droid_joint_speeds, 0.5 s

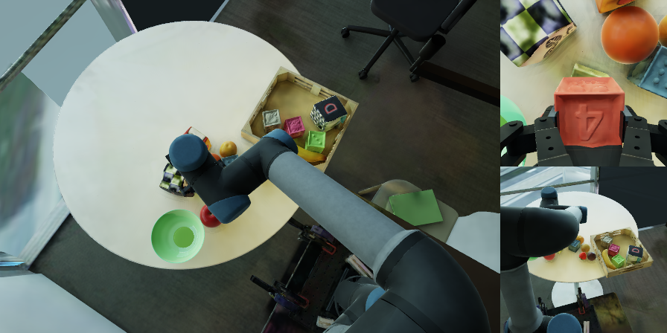R joints -199 -75 107 -122 -90 2, 554 -53 120, -1 0 -100, -37 -93 0, 46. Camera 351 57 983, 14 -24 -96, -86 -51 1

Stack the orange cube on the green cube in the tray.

[-0.51, -0.12, 0.12, 0.00, 0.00, 0.03, 0.94]
